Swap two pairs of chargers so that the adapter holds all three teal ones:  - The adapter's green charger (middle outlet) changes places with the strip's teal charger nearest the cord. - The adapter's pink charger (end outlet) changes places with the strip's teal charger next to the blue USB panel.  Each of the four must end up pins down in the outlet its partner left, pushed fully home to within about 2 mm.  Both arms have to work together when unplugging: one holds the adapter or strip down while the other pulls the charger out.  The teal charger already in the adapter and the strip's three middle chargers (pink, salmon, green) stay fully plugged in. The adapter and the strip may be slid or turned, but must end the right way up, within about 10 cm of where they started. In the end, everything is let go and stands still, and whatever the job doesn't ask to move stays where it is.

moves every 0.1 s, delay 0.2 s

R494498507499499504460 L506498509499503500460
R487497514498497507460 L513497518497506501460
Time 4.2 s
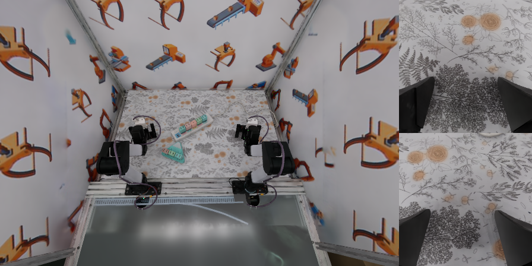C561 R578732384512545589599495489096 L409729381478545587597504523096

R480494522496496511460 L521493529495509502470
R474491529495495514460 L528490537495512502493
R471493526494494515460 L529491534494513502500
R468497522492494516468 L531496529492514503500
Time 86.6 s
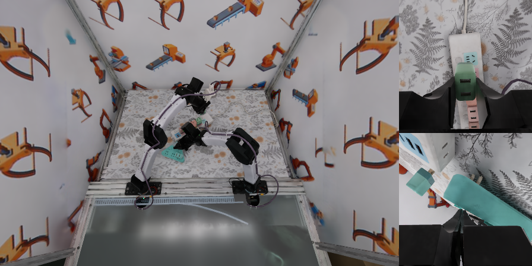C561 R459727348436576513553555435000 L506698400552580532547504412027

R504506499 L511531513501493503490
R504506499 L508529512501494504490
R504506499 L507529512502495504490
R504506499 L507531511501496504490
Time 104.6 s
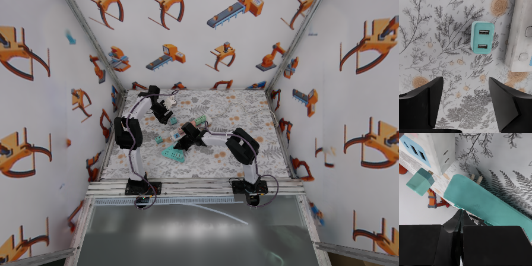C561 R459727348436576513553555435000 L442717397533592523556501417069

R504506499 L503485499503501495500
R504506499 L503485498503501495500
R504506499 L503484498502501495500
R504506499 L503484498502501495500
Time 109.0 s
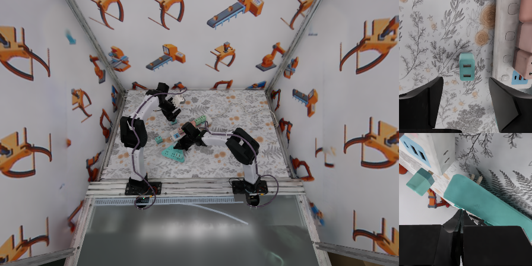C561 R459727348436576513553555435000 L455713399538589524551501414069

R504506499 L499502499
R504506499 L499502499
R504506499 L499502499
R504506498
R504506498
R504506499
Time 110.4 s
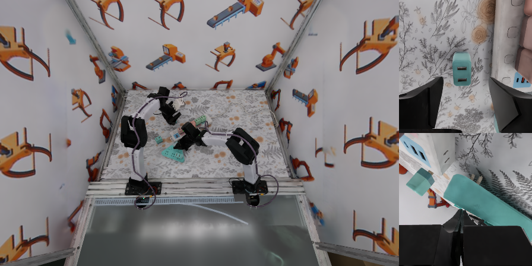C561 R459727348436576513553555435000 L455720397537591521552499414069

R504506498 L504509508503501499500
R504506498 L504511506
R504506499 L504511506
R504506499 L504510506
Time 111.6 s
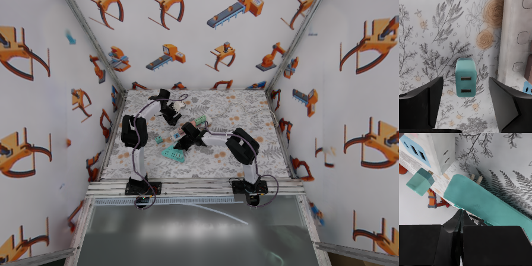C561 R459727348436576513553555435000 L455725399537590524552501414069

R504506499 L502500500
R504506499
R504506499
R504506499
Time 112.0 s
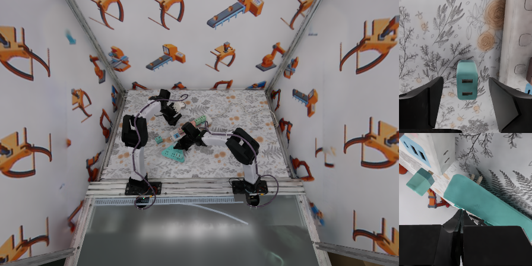C561 R459727348436576513553555435000 L455725399537590524552501414069

R504506499
R504506499
R504506499 L500499500500500499460
R504506499 L501499500500500499460
R504506498 L500499500500500499460
R504506499 L501499500500500499470
R504506499 L501499500500500499473
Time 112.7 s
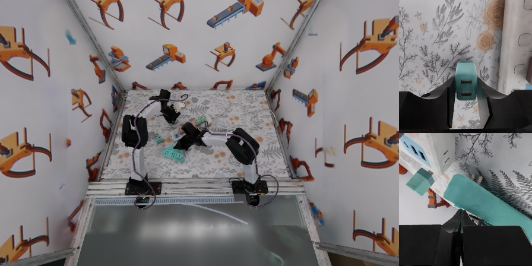C561 R459727348436576513553555435000 L456725399538590524551502414029

R504506499 L501499500500500499473
R504506499 L500499500500500500473
R504506499
R504506499
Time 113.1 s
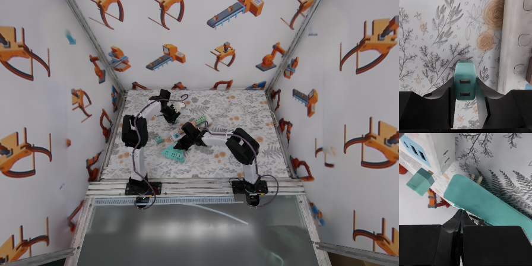C561 R459727348436576513553555435000 L456725399538589524551501414027

R504506498 L500491501
R504506498 L500483501
R504506499 L500469501
R504506499 L500454501
R504506499 L501441493502502500490
R504506499 L500434484502504500490
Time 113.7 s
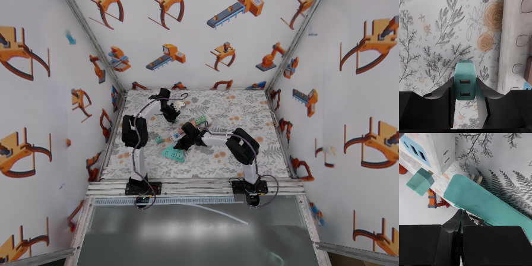C561 R459727348436576513553555435000 L456722400538589525551502414027

R504506499 L500435467502509501490
R504506499 L502430457505513501490
R504506498 L503437449506516500490
R504506498 L503450445506518501490
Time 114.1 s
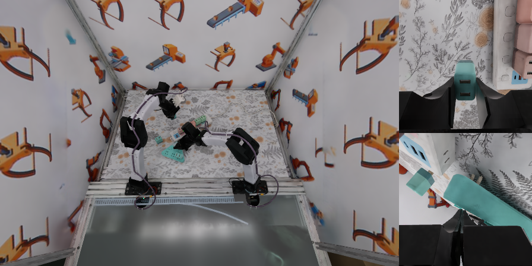C561 R459727348436576513553555435000 L457709398539589525547504412027

R504506499 L500469450503516502490
R504506499 L498483450501517503490
R504506499 L498487450501518502490
R504506499 L498487452502517502490
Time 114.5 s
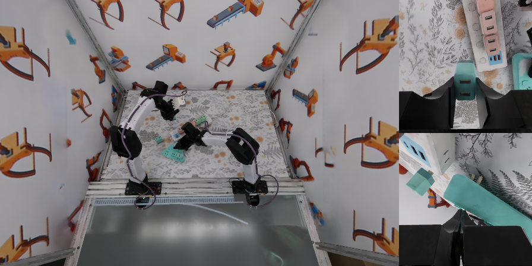C561 R459727348436576513553555435000 L458696385543587523532509406027

R504506499 L498485451504518501490
R504506498 L498486450504518500490
R504506499 L497490453503517501490
R504506499 L497492453503517500490
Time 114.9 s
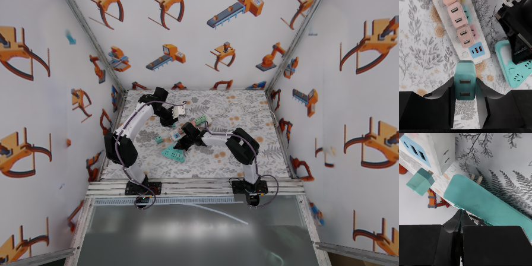C561 R459727348436576513553555435000 L458697372544588517516511402027

R504506499 L496495452503518500490
R504506499 L495496453502517500490
R504506499 L494496453503518500490
R504506499 L494498451504519500490
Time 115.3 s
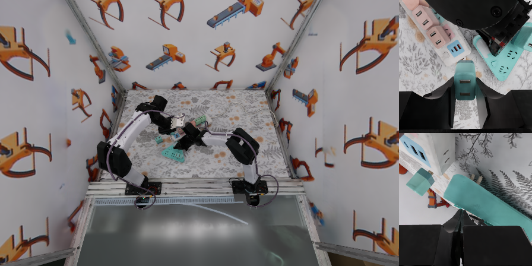C561 R459727348436576513553555435000 L458698359546588511499513401027

R504506498 L494499455503517500490
R504506498 L494503456503516499490
R504506499 L494508459503516499490
R504506499 L495507467502512499490
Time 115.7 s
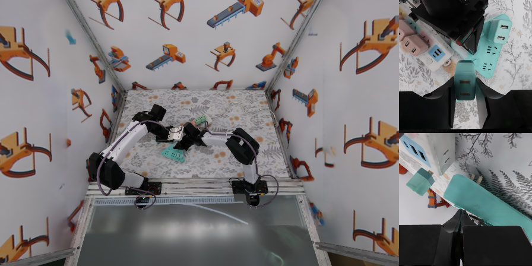C561 R459727348436576513553555435000 L457699347548588506482516403027

R504506499 L498509478503510499490
R504506499 L501511487503507498490
R504506499 L501512489503506499490
R504506499 L503509495504504498490
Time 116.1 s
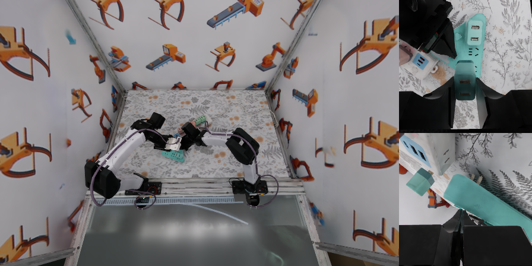C561 R459727348436576513553555435000 L455705338548588500471516406027

R504506498 L505505501505503497490
R504506498 L505504502505501497490
R504506499 L505502502504501497490
R504506499 L505501502504501498490
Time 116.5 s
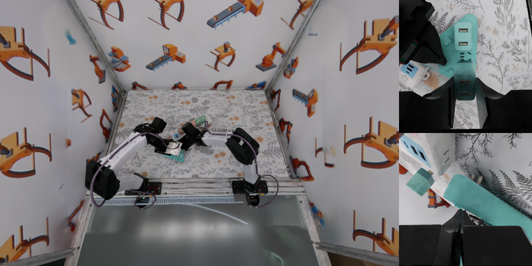C561 R459727348436576513553555435000 L455711335547588498468515407027

R504506499 L504501501503500498490
R504506499 L504502500503500498490
R504506499 L504503500
R504506499 L504501500
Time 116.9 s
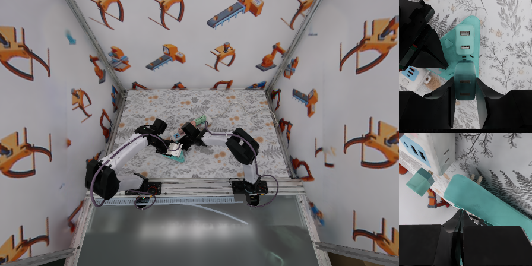C561 R459727348436576513553555435000 L456713336548588499467517407027

R504506499 L503498501
R504506498 L501496500
R504506498 L500496499
R504506499 L500496498
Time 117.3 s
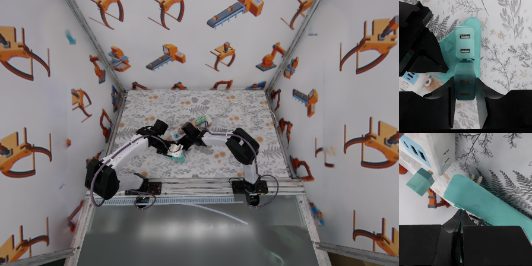C561 R459727348436576513553555435000 L457715336549587500466519408027

R504506499 L500496498
R504506499 L500496498
R504506499 L500496499
R504506499 L500497499
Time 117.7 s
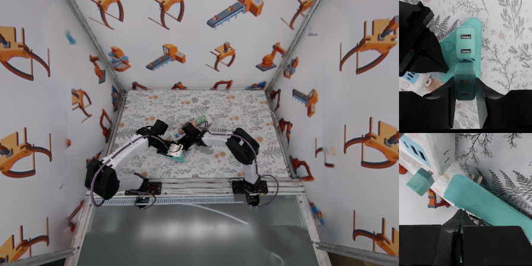C561 R459727348436576513553555435000 L457715336549587500466519408027

R504506499
R504506499
R504506498
R504506498
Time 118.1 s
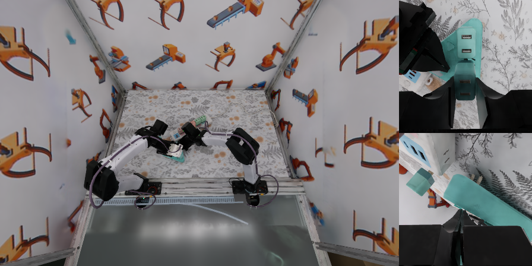C561 R459727348436576513553555435000 L457714336550587501467520408027

R504506499
R504506499 L501501500499501500490
R504506499 L503502500498501499490
R504506499 L504503500
R504506499 L504505499498501498490
R504506499 L504506500
R504506499 L504506500
R504506499 L504505502
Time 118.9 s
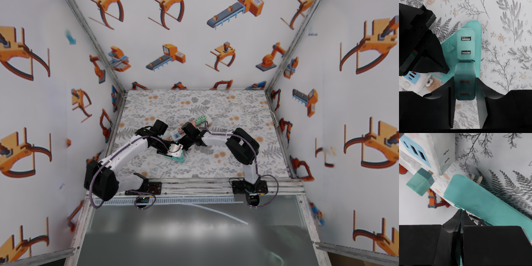C561 R459727348436576513553555435000 L458714336550586500467519408027

R504506499 L504504503
R504506499 L503504503
R504506499 L502504502
R504506498 L502504502
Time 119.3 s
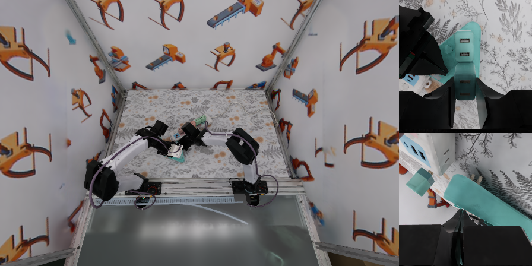C561 R459727348436576513553555435000 L458714335551586500467519408027

R504506498 L502504502
R504506499 L501503501
R504506499 L500502501
R504506499
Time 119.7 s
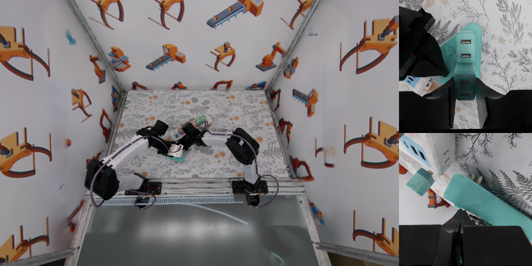C561 R459727348436576513553555435000 L459715336551586499467519408027

R504506499
R504506499
R504506499
R504506499
R504506499
R504506498
R504506498 L500502499498500500490
R504506499 L500503499
R504506499 L500504499497500501490
R504506499 L500504499
R504506499 L500505498497500501490
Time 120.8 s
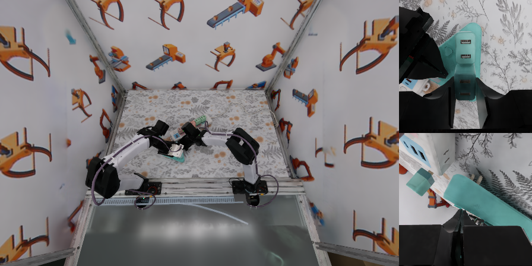C561 R459727348436576513553555435000 L459716336551586498467517407027

R504506499 L500505498497500501490
R504506499 L501506500497500501490
R504506499 L501507501
R504506499 L501507501
R504506499 L501507501
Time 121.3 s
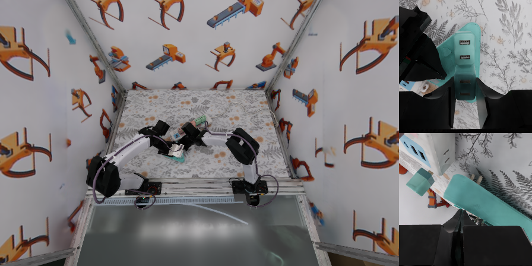C561 R459727348436576513553555435000 L459717336550586497467516407027

R504506498 L501507501
R504506498 L502506501
R504506499 L502506501
R504506499 L501506501
R504506499 L501506501
R504506499 L501507501
R504506499 L501506501
R504506499 L501506501
R504506499 L501506501
R504506499 L501507501
R504506498 L501506501
R504506498 L500499499501500500490
R504506498 L498492498504500499490
R504506499 L498491498503500499490
R504506499 L498490500503499499490
R504506499 L499491501
R504506499 L499492502
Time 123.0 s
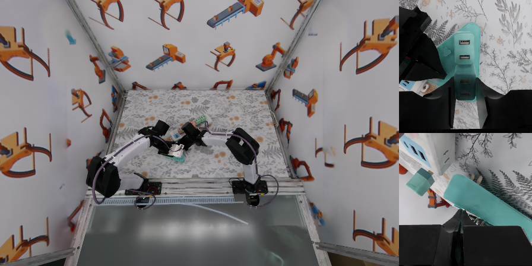C561 R459727348436576513553555435000 L459717336550586497467516407027

R504506499 L499494502
R504506499 L500496502
R504506499 L500496502
R504506499 L500495502
R504506499 L500495502
R504506498 L500495502
R504506498 L500496502
R504506499 L500496502
R504506499 L500496502
R504506499 L500496502
R504506499 L499496502
R504506499 L499498502
R504506499
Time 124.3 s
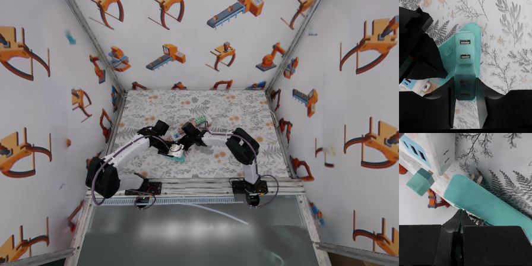C561 R459727348436576513553555435000 L459716336551586498467517407027

R504506499
R504506499
R504506499
R504506499 L500499502
R504506499 L500499502
R504506498 L500499503
R504506498 L500499503
R504506499 L500499503
R504506499 L500499503
R504506499 L500500503
R504506499 L500500502
R504506499
R504506499
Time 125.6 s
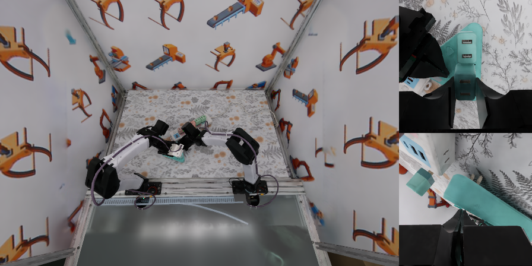C561 R459727348436576513553555435000 L459715336551586499467518407027

R504506498
R504506499
R504506499 L499502501
R504506499
R504506499
R504506498
R504506499
R504506499
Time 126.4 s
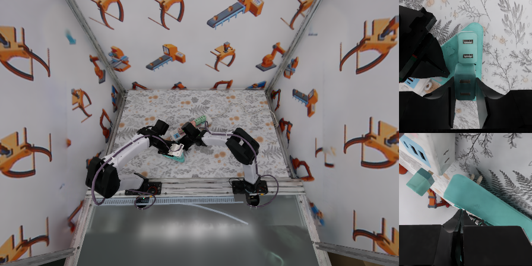C561 R459727348436576513553555435000 L459716336551586499467518407027

R504506499
R504506499
R504506499 L500502500
R504506499 L500503499499500501490
R504506498 L500505499
R504506498 L499506498498500502490
R504506499 L499507498498501502490
R504506499 L499507497497501502490
R504506499 L500507499498500502490
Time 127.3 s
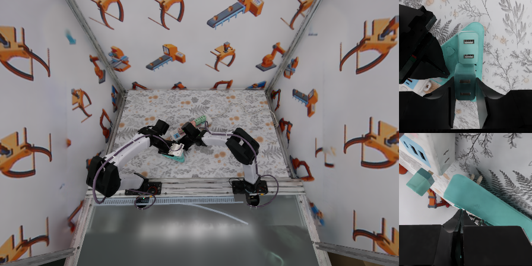C561 R459727348436576513553555435000 L459717337551586498467517407027

R504506499 L500506500
R504506499 L500504500
R504506499 L500503499
R504506499 L500503499
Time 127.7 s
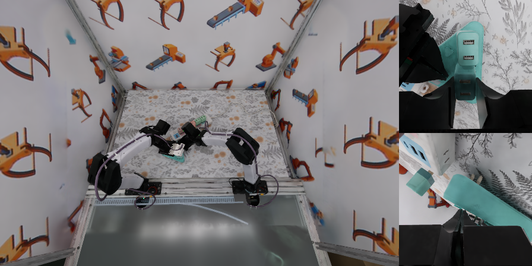C561 R459727348436576513553555435000 L459718337549587496467515407027

R504506499 L500503499
R504506499 L500502499
R504506498 L500502498
R504506499 L500501498
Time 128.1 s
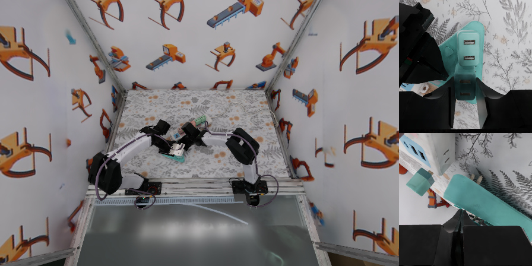C561 R459727348436576513553555435000 L459719337549587496467514407027

R504506499
R504506499
R504506499
R504506499
R504506499
R504506498
R504506499
R507510497498500496500 L495508498501501503490
R509515496498501494500 L491516496503501505490
R511518495497501493500 L488518495502501507490
R513521494497501492500 L485521495501500509490
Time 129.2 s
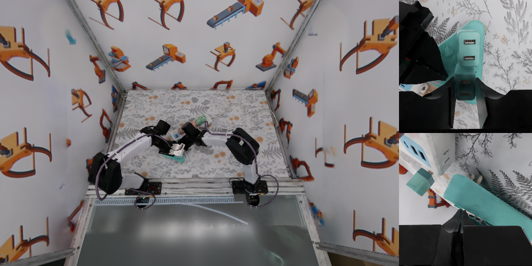C561 R459727348436576513553555435000 L459719337549587497468515407027

R513520495497501492500 L485520495499500510490
R513520495497501492500 L485517495498500510490
R510516496497501493500 L489510496498500507490
R508513496498500495500 L493504498499500504490
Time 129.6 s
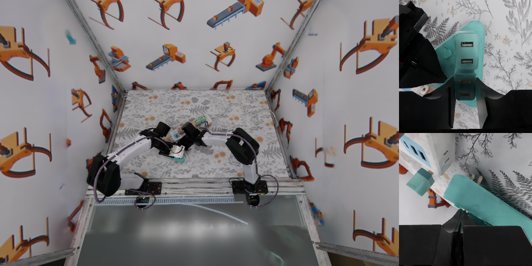C561 R459727348436576513553555435000 L459721337549587499467518407027

R506509497498500496500 L497500499500500502490
R504506498499500498500 L501497500501501500490
R504506498 L501497500
R504506498 L500497501
R504506498 L500497501
R503506498 L500497501
R503506497 L500497501
R503506497 L500497501
R504506498 L500497501
R504506498 L500497501
R504506498 L500497501
R503506497 L500497501
R503506497 L500497501
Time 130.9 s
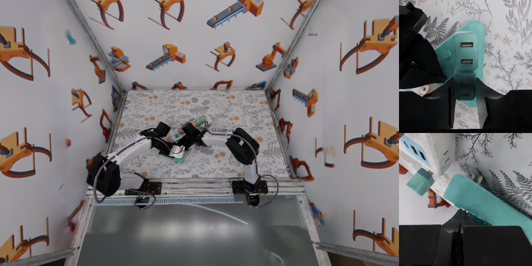C561 R459727348436576513553555435000 L459721337549587500467518408027

R503506498 L500497501
R504506498 L500497502
R504506498 L500497502501500499517
R503506498 L501497502500500499517
R503506497 L501497501500500499516
R503506497
R504506498 L499503496
R504506498 L499503496
